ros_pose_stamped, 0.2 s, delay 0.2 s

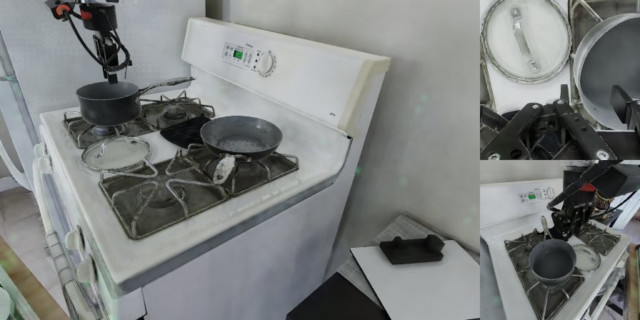R 453 249 208, 0 0 -100, 31 95 0, 48. Camera 65 -472 437, 68 51 -52, 62 -78 5
pose: {position: {x: 0.4534, y: 0.2490, z: 0.2084}, orientation: {x: -0.158, y: -0.987, z: 0.001, w: 0.002}}
gripper: {position: 0.0482}

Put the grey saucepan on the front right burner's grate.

pose: {position: {x: 0.4557, y: 0.2471, z: 0.1816}, orientation: {x: -0.159, y: -0.987, z: 0.001, w: 0.002}}
gripper: {position: 0.0487}
